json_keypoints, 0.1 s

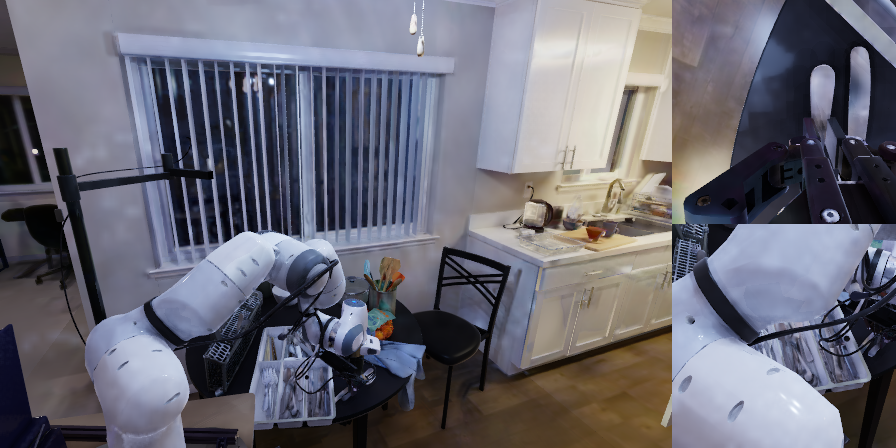R 471 404 35, -1 0 -100, -54 84 0, 12. Camera 238 -502 926, 18 94 -29, 98 -19 0
{"arm": {"points": [472.1, 404.3, 154.6, 479.7, 390.7, 34.6, 462.4, 417.5, 34.7]}}

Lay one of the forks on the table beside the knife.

{"arm": {"points": [472.7, 408.8, 144.6, 478.2, 400.3, 24.6, 467.3, 417.4, 24.6]}}
